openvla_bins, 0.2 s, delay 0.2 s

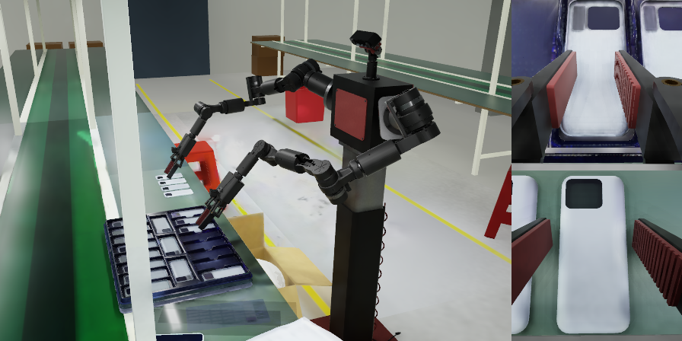R -434 18 2441, -54 83 9, -34 -32 89, 63. L -202 198 1837, -61 79 5, -35 -33 88, 31. Camera 871, 0 -94 -34

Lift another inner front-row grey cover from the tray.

128 124 126 128 128 127 191 129 124 127 128 128 129 109
